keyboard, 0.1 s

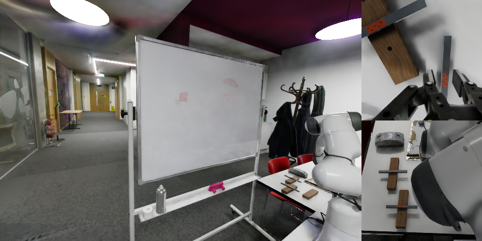R 1119 641 927, -1 100 -3, -7 3 100, 32. Camera 665, 1 13 99, 100 -4 0

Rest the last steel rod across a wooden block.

> x1
